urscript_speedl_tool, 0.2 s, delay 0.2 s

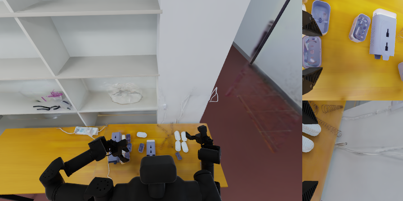R 329 1032 612, -27 55 79, 94 -1 33, 108. L -207 1121 429, 42 91 6, 13 0 -99, 66. Camera 1170, -1 73 68, 100 1 0

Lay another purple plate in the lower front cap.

speedl(in_tool([0.000, 0.000, 0.000, 0.00, 0.00, 0.00]), a=5) # right
rq_move(0) # right
speedl(in_tool([0.000, 0.000, 0.000, 0.00, 0.00, 0.00]), a=5) # left
rq_move(52) # left
